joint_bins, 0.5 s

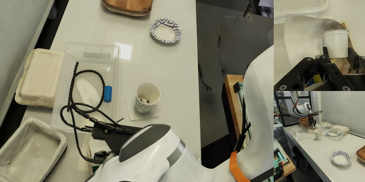R joints 1 33 16 -109 -38 126 -42, 586 94 91, -2 -37 -93, -100 9 -1, 39. Camera 631 216 751, -13 -46 -88, -99 -1 15

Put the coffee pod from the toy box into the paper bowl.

128 128 128 129 129 127 126 83
